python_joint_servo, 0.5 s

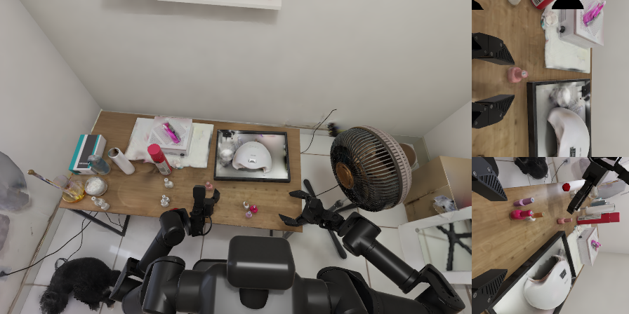R joints 38 -74 -8 -132 -46 13 23, 356 -156 115, 38 74 -55, 89 -45 0, 108. L joints 10 35 -5 -142 79 57 63, 404 184 94, 71 -1 -71, -2 -100 0, 53. Camera 32 58 1183, 46 1 -89, 5 -100 2
right.servo_j([0.670, -1.286, -0.145, -2.307, -0.798, 0.226, 0.399])
right.gripper.move(0.108)
left.servo_j([0.182, 0.602, -0.093, -2.485, 1.371, 1.000, 1.107])
left.gripper.move(0.053)

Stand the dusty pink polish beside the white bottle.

left.servo_j([0.157, 0.596, -0.052, -2.452, 1.390, 1.022, 1.092])
left.gripper.move(0.054)
